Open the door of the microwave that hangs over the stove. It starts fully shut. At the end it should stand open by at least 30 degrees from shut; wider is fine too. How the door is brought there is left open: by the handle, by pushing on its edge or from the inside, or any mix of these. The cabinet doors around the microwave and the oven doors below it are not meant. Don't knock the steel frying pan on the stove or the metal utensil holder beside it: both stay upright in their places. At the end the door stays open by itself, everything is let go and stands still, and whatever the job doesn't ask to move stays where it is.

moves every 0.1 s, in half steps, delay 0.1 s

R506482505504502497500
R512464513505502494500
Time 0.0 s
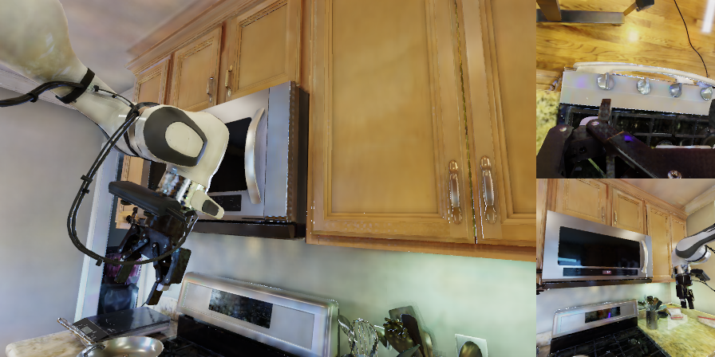C490 R443539378467594496416473546088e402456281

R522434522511504487500
R528408530515506483500
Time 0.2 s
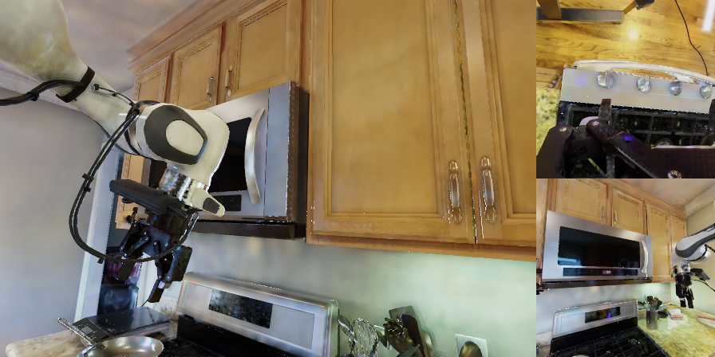C490 R444537380468595498415473546088e401456281

R536386536518508478500
R539372538521510475500
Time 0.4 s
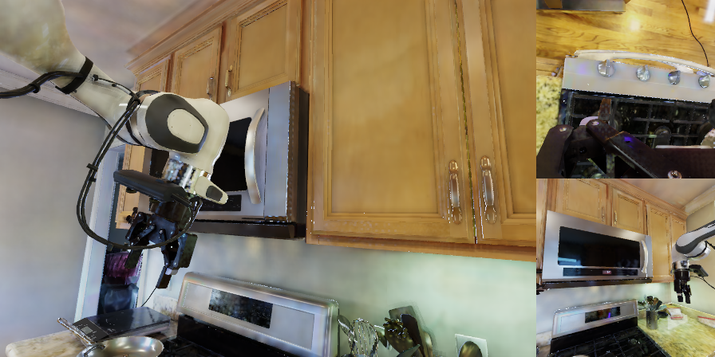C490 R447530383472596503415474546088e401456280

R542366541523512471500
R546366543523512471500
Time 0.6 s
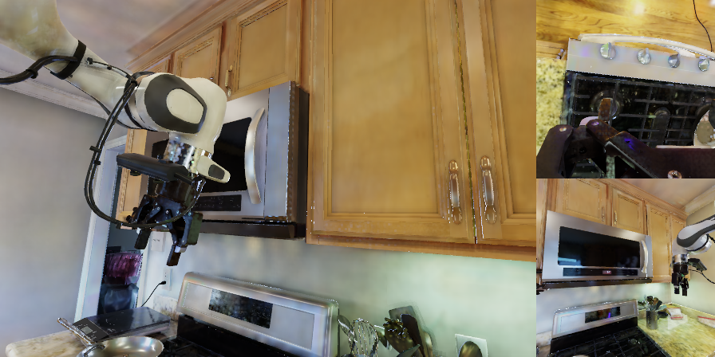C490 R450520386478597509414477546088e400457278

R548368547524512470500
R551370550525514468500
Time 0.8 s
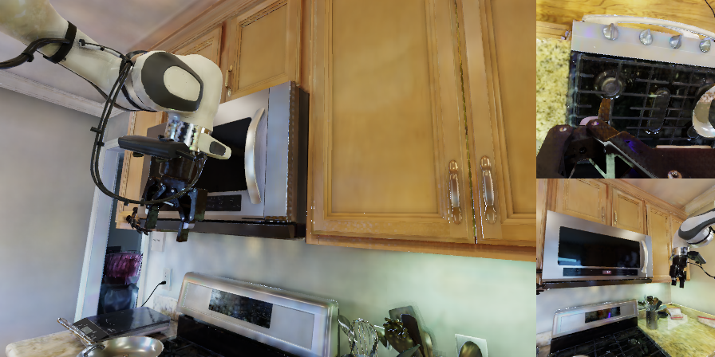C490 R453510389486598516414480547088e399457277

R555372555526514466500
R556374557529514465500
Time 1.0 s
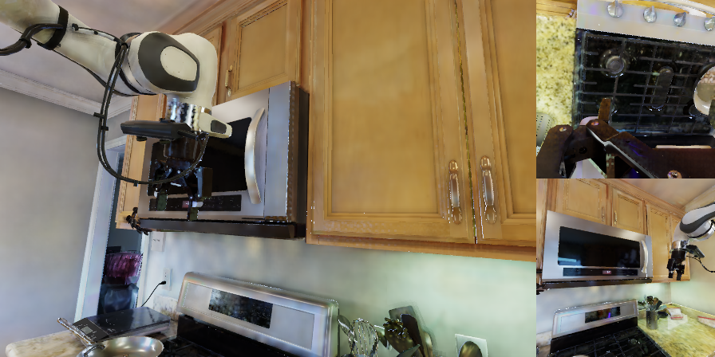C490 R456500393494597523414483548088e398457277

R555378559529514465500
R555382559529516465500
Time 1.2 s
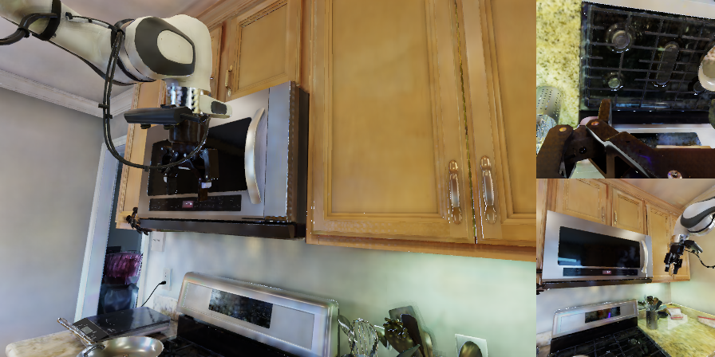C490 R460491398503595531414487549088e397457277

R555390559531516464500
R555394559531516464500
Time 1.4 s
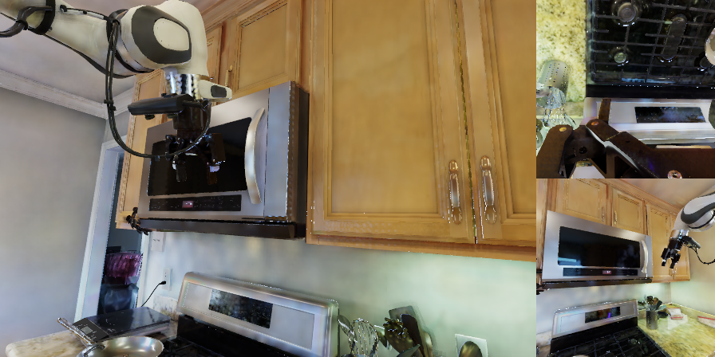C490 R464482402513591538415490551088e397457277

R555406559531514464500
R555412556529514465500
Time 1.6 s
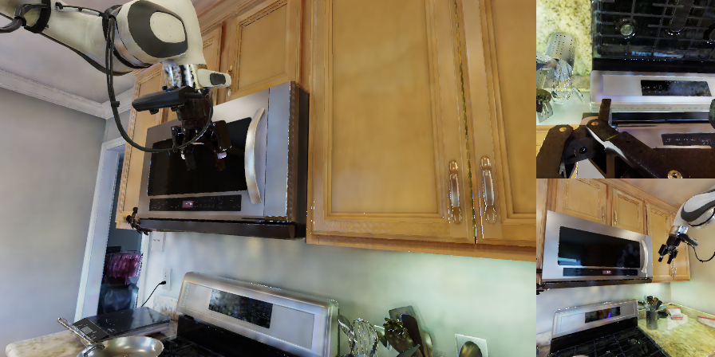C490 R468475407522586545416493553088e396457278

R548428551527514469500
R544438547523514471500
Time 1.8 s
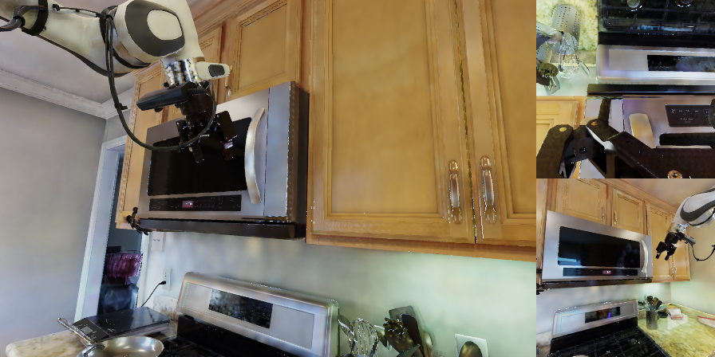C490 R471469410530581551417496556088e395457278

R537456538521510477500
R531470531516508481500
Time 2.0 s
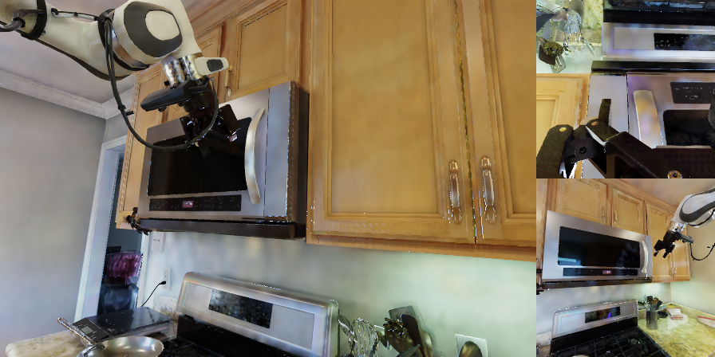C490 R473464414537575555418498558088e395457279

R521486520511506487500
R515494510504506491500
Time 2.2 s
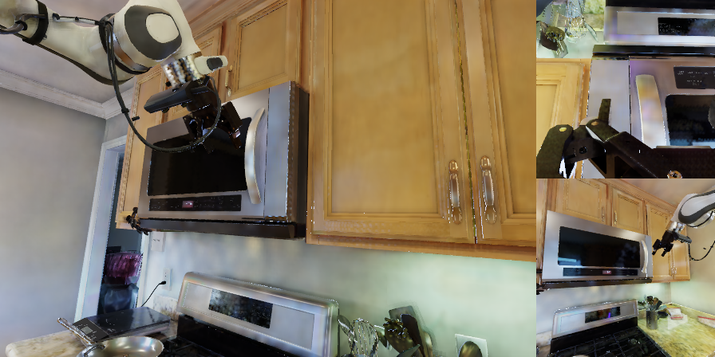C490 R475462416540572557419499558088e395457280

R509500504503504495500
R506500501
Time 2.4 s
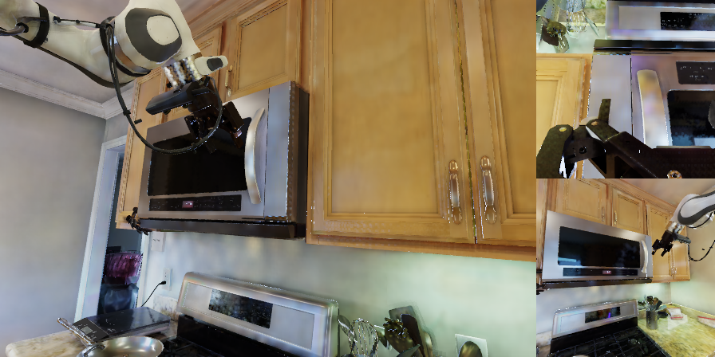C490 R475462416541572557419499559088e395457280

R506500501
R506502501
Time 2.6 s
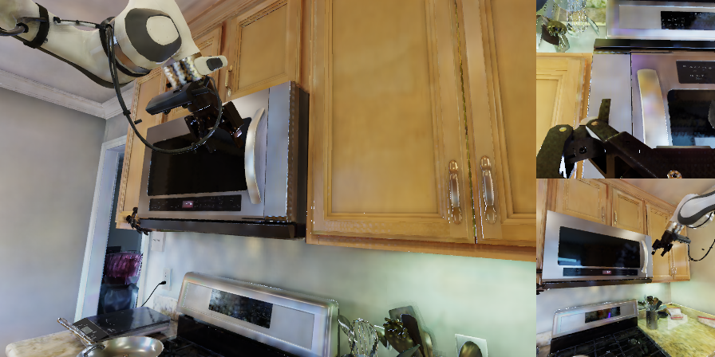C490 R476462416541571557419499559088e394457280

R504502500
hold
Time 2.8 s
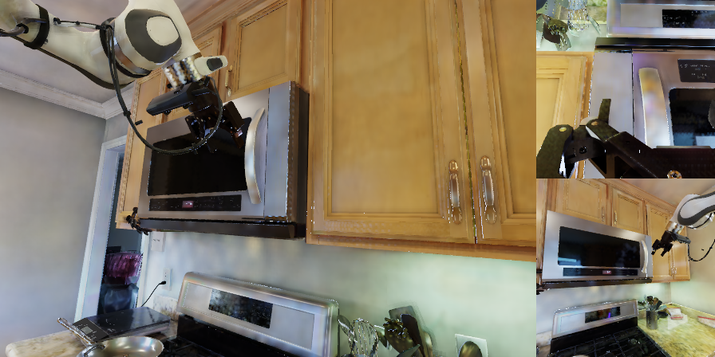C490 R476462416542571557420500560088e394457280

hold
hold
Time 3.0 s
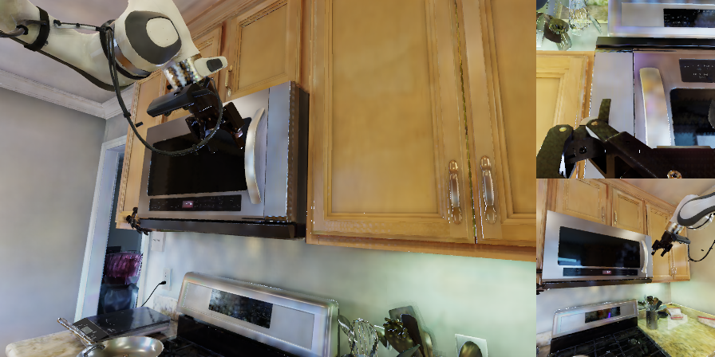C490 R476462416542571557420500560088e394457280

hold
hold
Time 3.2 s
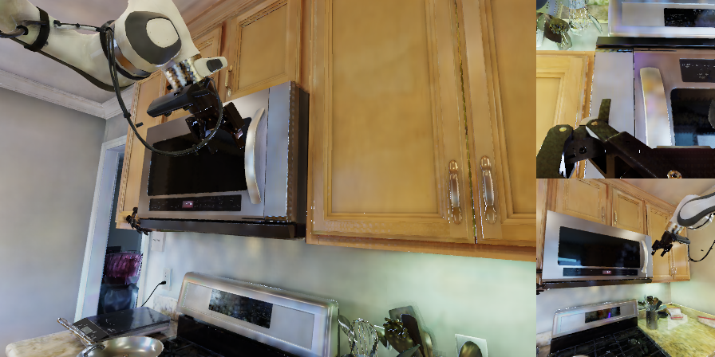C490 R476462416542571557420500560088e394457281

R505492521
R510484543
R523476570
R537472588
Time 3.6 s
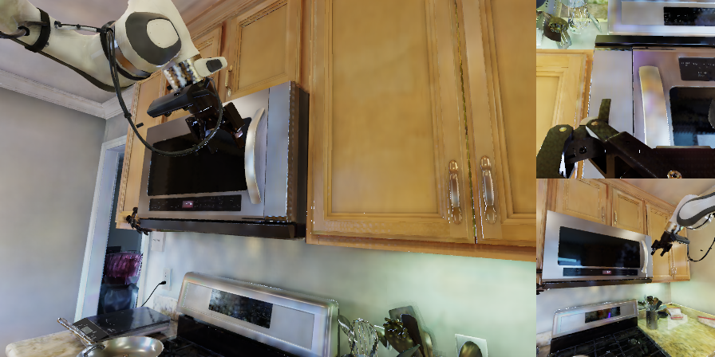C490 R476461419543570557420500560088e395456283

R545472594
R538478575
